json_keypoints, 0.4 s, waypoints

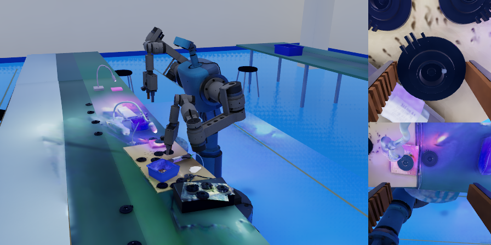R 315 -160 265, 1 1 -100, 7 -100 -1, 64. L 299 122 49, 13 -8 -99, -54 -84 0, 54. Base. Head 0 66. Camera 824 1732 827, -33 -88 -34, -93 36 0
{"right": {"points": [314.4, -160.6, 385.4, 312.7, -117.9, 265.6, 318.2, -201.8, 265.2]}, "left": {"points": [283.8, 132.0, 167.3, 279.6, 91.1, 48.7, 319.2, 153.1, 48.8]}, "base": [0.0, 0.0, 0.000], "head": [0.000, 1.151]}

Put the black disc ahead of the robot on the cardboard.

{"right": {"points": [314.2, -160.5, 385.3, 312.7, -118.6, 265.6, 318.1, -200.9, 265.1]}, "left": {"points": [283.8, 131.7, 154.9, 281.4, 93.5, 36.3, 317.7, 149.5, 36.3]}, "base": [0.0, 0.1, 0.000], "head": [-0.001, 1.150]}
